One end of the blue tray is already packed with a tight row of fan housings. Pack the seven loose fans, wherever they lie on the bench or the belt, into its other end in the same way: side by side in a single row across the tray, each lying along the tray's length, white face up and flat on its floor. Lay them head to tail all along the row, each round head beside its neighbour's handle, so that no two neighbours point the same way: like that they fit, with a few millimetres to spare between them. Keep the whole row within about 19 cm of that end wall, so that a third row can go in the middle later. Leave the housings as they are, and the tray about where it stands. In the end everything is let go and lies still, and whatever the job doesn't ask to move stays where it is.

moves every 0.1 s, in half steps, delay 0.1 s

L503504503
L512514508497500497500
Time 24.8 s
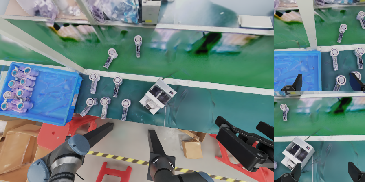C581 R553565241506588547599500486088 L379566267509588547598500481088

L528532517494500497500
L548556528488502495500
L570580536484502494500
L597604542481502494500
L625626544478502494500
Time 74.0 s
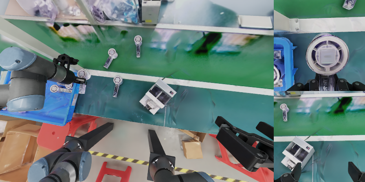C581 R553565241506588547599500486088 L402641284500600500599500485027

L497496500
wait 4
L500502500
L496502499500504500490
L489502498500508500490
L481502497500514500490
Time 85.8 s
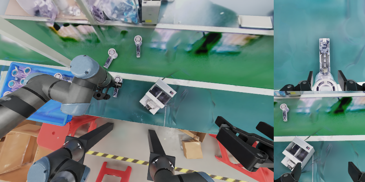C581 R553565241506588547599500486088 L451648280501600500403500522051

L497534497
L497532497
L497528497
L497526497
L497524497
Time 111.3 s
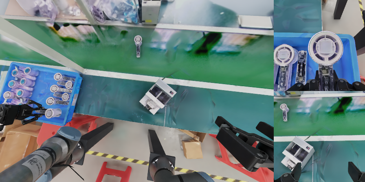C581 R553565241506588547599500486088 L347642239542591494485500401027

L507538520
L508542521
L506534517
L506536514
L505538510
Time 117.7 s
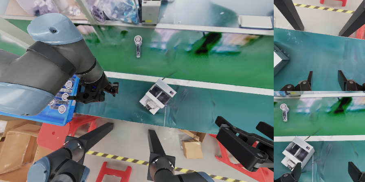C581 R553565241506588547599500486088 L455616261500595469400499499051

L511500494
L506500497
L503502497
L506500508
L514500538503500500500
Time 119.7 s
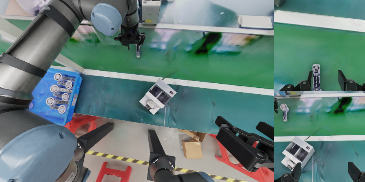C581 R553565241506588547599500486088 L484634337500600492400500501051

L536594630516498501500
L526576599511498499500
L516552566508500500500
L509530538
L502516521
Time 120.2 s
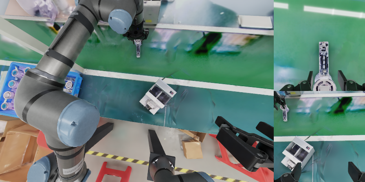C581 R553565241506588547599500486088 L489646355500600499400500500051

L499508510
L497504506
L497502503
L497502503
hold
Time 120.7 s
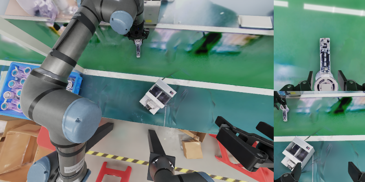C581 R553565241506588547599500486088 L490648357500600500400500501051

hold
L496510499
L497520497
L498530493
L497534492
L500534492
L500532494
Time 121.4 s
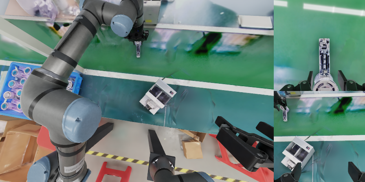C581 R553565241506588547599500486088 L489652356500600500400500500051

L500530494
L501528496
L500528497
L501528499
L501530499
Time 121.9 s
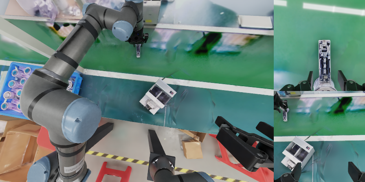C581 R553565241506588547599500486088 L489656356500600500400500500051

L501534499
L501536499
L501536499
L501528499500500500460
L500518497500500500460
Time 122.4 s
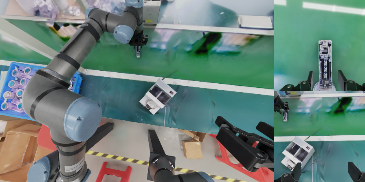C581 R553565241506588547599500486088 L489661356500600500400500500051

L500510497499500501460
L500502497
L501498499499500501461
L503494497500500500475
L503456497500500500475
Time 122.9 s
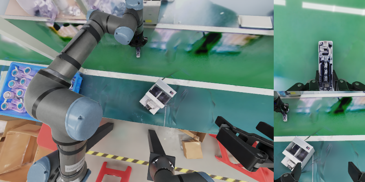C581 R553565241506588547599500486088 L489663356500600500400500500026

L504418498500500500475
L494390489
L485376484
L475376474
L467378470
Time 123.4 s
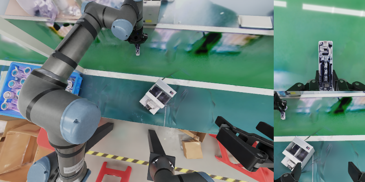C581 R553565241506588547599500486088 L488653355500600500400500500026

L473408476
L482436481
L490462488
L495478493
L498486496
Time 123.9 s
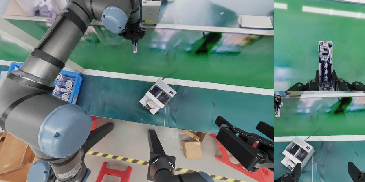C581 R553565241506588547599500486088 L485641352500600500400500500026

L500490497
L500492497
L501496499
hold
hold
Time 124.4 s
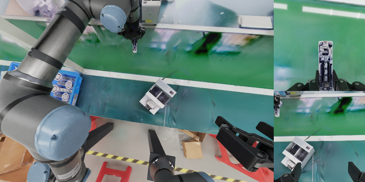C581 R553565241506588547599500486088 L484639352500600500400500500026

L494496497
L477480493500496500490
L448456483500494500490
L412428469500490500490
L377402448500486500490
L346384422500482500490
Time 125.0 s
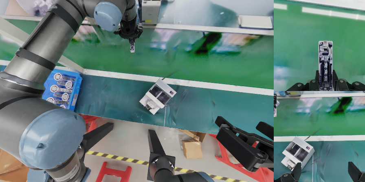C581 R553565241506588547599500486088 L477633349500600500400500498026

L322372395500478500490
L304370365500476500490
L346402387500480500490
L342410364500478500490
L340422343500478500490
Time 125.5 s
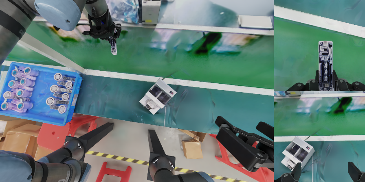C581 R553565241506588547599500486088 L454616334500600500401500488026

L330430312500476500490
L367450346500480500490
L370464330500480500490
L379480322500480500490
L382494309500478500490
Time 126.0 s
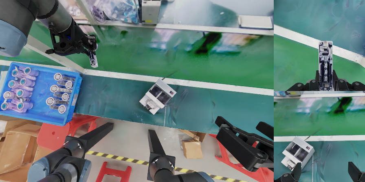C581 R553565241506588547599500486088 L432606310500600499403500477026

L389506307500478500490
L407516320500480500490
L427522349500484500490
L448522388500488500490
L467516426500492500490
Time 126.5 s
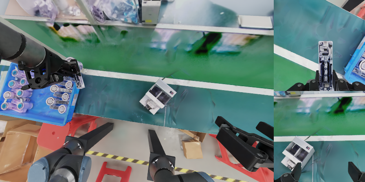C581 R553565241506588547599500486088 L415606281500600499406500467026

L481512458
L489506479
L494504492
L497502497
hold
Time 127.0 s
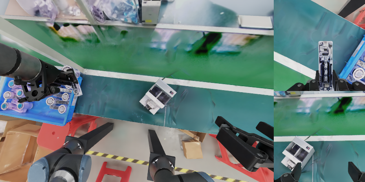C581 R553565241506588547599500486088 L413608276500600499406500465026

L490504499500496500490
L463508496500490500490
L422518488500478500490
L373528476500464500490
L328540457500448500490
L295554434500436500490
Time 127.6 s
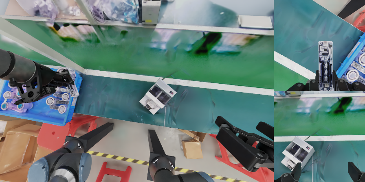C581 R553565241506588547599500486088 L405609275500600499410500457026

L276566410500424500490
L270578385501416499490
L326564403501434499490
L336570389501430499490
L351576375500428500490
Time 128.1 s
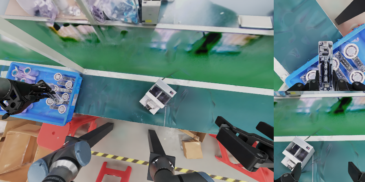C581 R553565241506588547599500486088 L371620260500600500434500425026

L356586361499422499490
L369592350499420499490
L389594355500422500490
L413586367500430500490
L435574390500442500490
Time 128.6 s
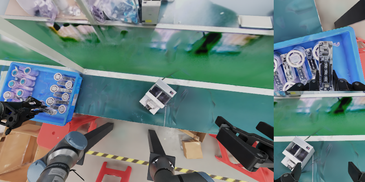C581 R553565241506588547599500486088 L352631242501600500464500407026

L458556418500456500490
L475536447500472500490
L486522471500484500490
L494510486500492500490
L497506494
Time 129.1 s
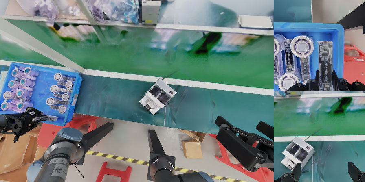C581 R553565241506588547599500486088 L346639230501600500485500401026

hold
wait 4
L499510501
L499522504500502500490
L500534506500504503490
L499542507
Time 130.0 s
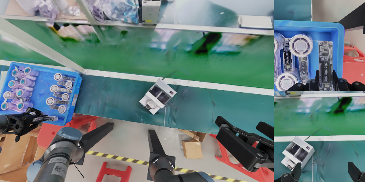C581 R553565241506588547599500486088 L345641230501600500486500401026

L500546508
L500548508
L502548507
L502548507
L503550506
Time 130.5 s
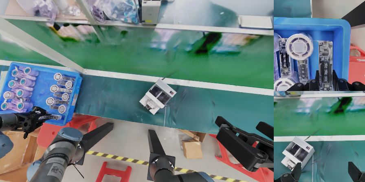C581 R553565241506588547599500486088 L345648231499600500485500401026

L503550506
L503538506
L503538506
L502538507
L502540507
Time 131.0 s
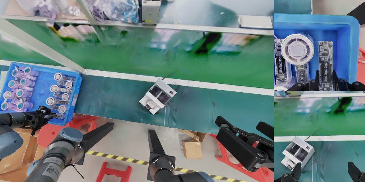C581 R553565241506588547599500486088 L345654232499600500485500401026

L503536506
L502528504
L501518501500502500514
L501512501500502500508
L501506501500502500508
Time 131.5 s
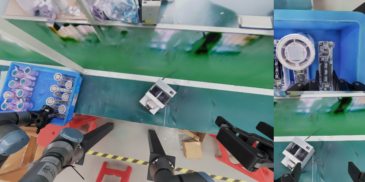C581 R553565241506588547599500486088 L345659232499600500485500401026

L501502501500502500508
L501492501500502500507
L500484500
L500468500
L499454501
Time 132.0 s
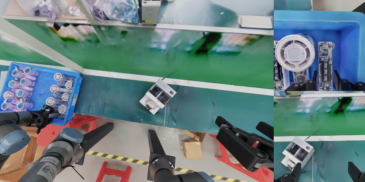C581 R553565241506588547599500486088 L345659232500600500484500401034

L498434496
L498418493
L496396478500500500540
L494378462500500500540
L496356469500498500540
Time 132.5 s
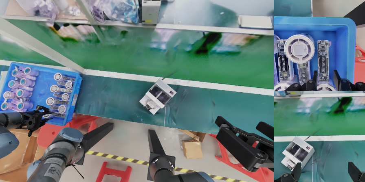C581 R553565241506588547599500486088 L345649231500600500484500401034

L499338480500496500540
L503326494501496499540
L506318505500496497528
L505360507500496497514
L505402507500498497514
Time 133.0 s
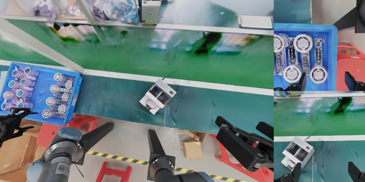C581 R553565241506588547599500486088 L345623229500600500486500401083

L504444504500498500505
L503470503
L501484501
L500492500
L500496500
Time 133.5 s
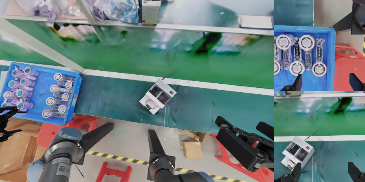C581 R553565241506588547599500486088 L345616229501600500486500401088

hold
hold
hold
hold
hold
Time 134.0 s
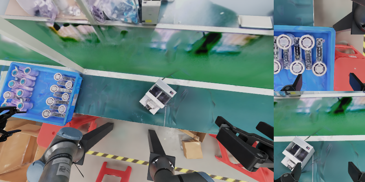C581 R553565241506588547599500486088 L345616229500600500487500401088

hold
hold
hold
hold
hold
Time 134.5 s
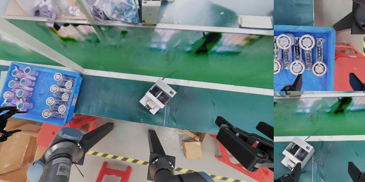C581 R553565241506588547599500486088 L345616229500600500487500401088

hold
hold
hold
hold
hold
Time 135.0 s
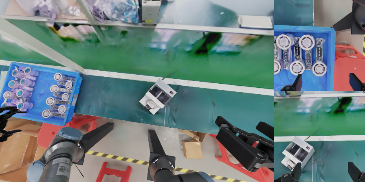C581 R553565241506588547599500486088 L345616229500600500486500401088

done
